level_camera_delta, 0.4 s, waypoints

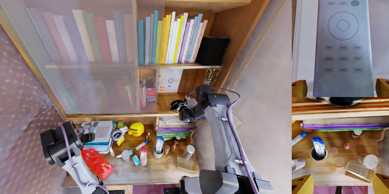R 253 412 385, -3 88 47, 100 2 3, 53. L -447 713 444, -1 79 61, 100 -2 4, 62. Camera 896, 1 57 82, 100 -2 0

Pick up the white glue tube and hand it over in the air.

R489521490496483487499 L509483475498501496499
